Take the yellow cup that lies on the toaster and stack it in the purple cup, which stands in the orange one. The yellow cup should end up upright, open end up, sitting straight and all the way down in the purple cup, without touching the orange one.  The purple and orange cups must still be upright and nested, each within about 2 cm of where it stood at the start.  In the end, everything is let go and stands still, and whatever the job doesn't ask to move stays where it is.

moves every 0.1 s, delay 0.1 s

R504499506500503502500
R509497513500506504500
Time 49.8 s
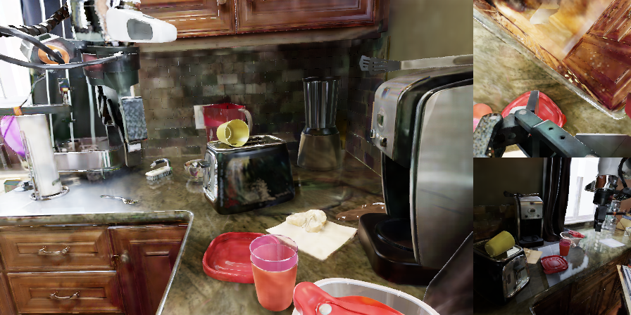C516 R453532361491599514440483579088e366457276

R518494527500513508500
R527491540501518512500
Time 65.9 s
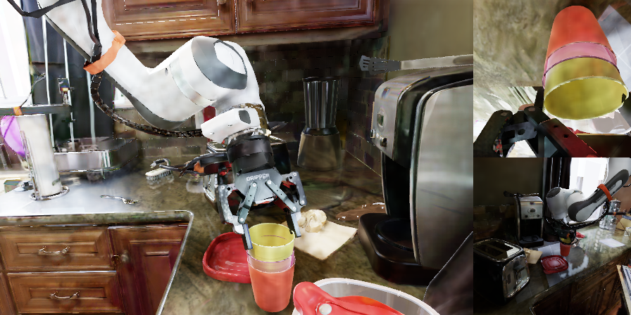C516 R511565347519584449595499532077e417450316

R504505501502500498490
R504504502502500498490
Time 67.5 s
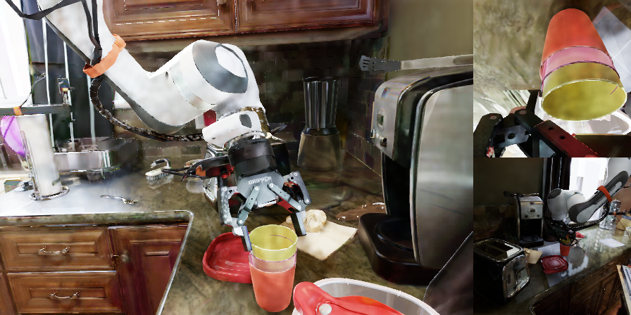C516 R513566347521584451594496533088e417450316

R490449518
R486445519
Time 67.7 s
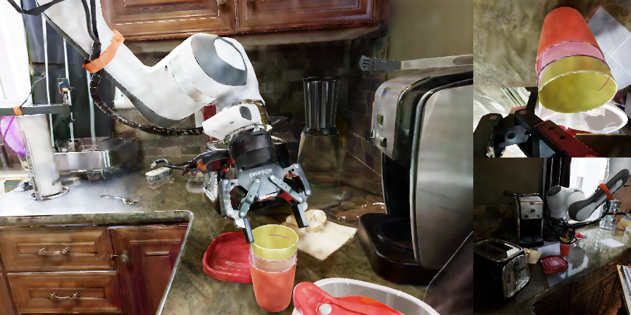C516 R513562349523584451594494533088e416449315

R485454516499500503500
R486463513499500504500
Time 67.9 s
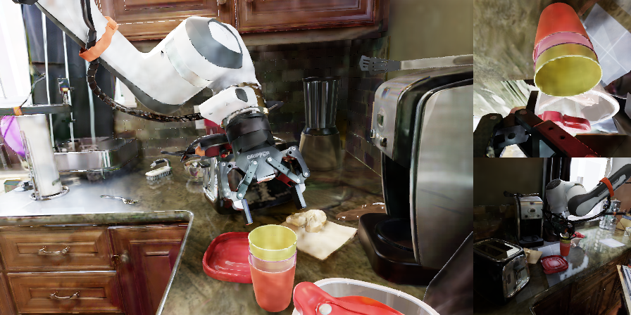C516 R513555351524584451594492533088e414449314

R487476508499500505500
R488485505499500506500
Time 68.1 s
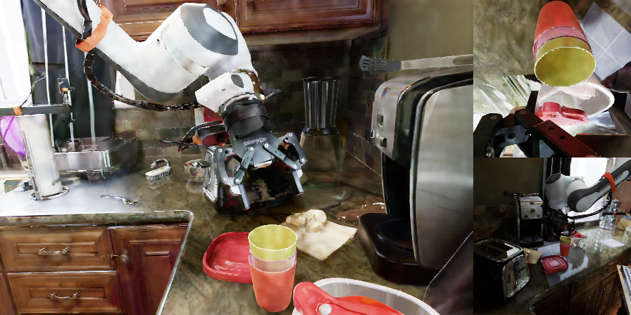C516 R512551353525584451594492533088e412448313

R489490503499500506500
R489491503499500506500
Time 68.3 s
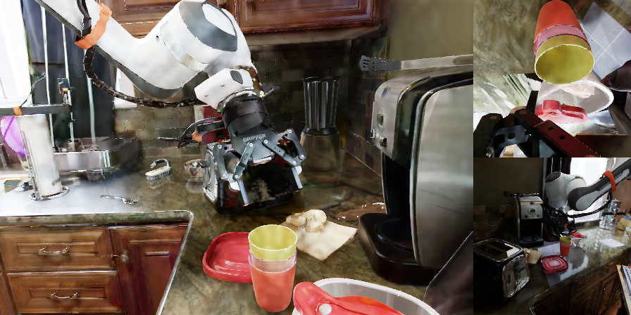C516 R512550353525584451594492533088e412448313

R490491503499499506500
R490491503499499506500
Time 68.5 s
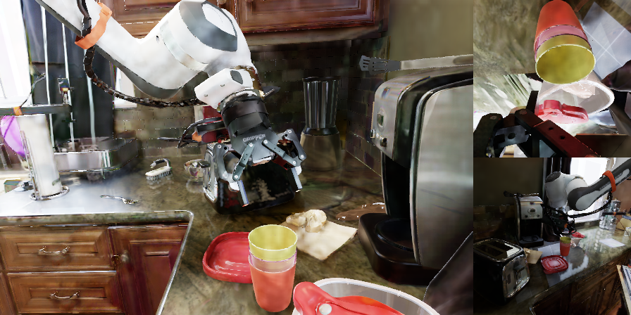C516 R512550353524584451594492533088e412448313

R492491503499500504500
R494493502
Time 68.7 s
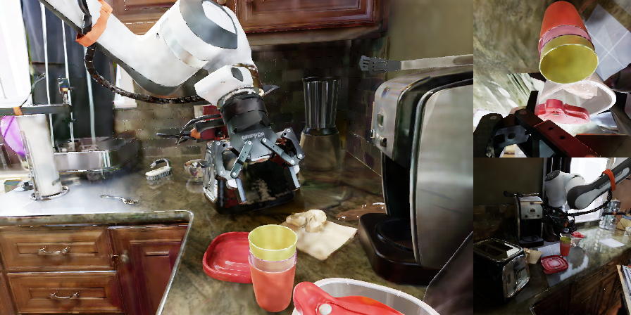C516 R511549354522584451594495533088e412448313

R496496501
R498499500
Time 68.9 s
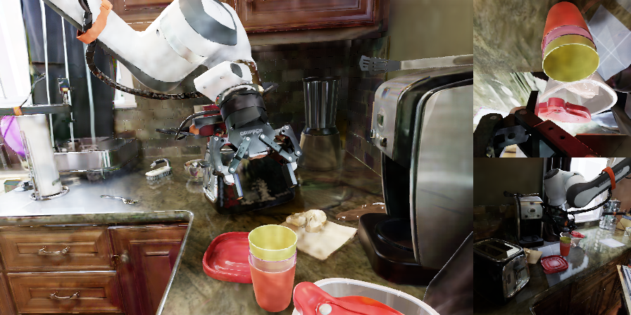C516 R510548354521584450594496533088e412448313

hold
hold
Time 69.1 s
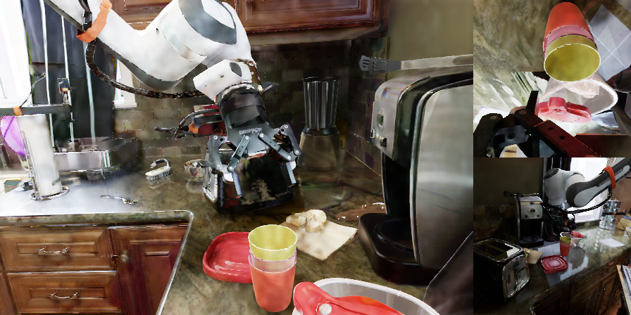C516 R509548354520584450594497533088e412448313

hold
hold
